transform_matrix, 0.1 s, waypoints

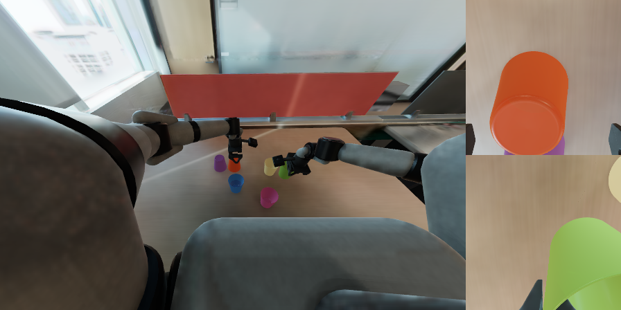R 420 -206 129, 4 7 -100, 100 0 4, 5. L 549 42 114, 2 -10 -100, -100 1 -2, 83. Base. Camera 64 60 628, 69 0 -72, 0 -100 0
right matrix: -0.006 0.999 0.041 0.420 0.997 0.003 0.074 -0.206 0.074 0.041 -0.996 0.129; gripper: 0.005
left matrix: -0.013 -1.000 0.019 0.549 -0.995 0.011 -0.096 0.042 0.096 -0.021 -0.995 0.114; gripper: 0.083
base: 0.000 0.000 0.000

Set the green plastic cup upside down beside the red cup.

right matrix: -0.005 0.998 0.056 0.426 0.992 -0.002 0.124 -0.210 0.124 0.056 -0.991 0.144; gripper: 0.000
left matrix: -0.015 -0.999 0.028 0.549 -0.987 0.011 -0.162 0.043 0.162 -0.030 -0.986 0.122
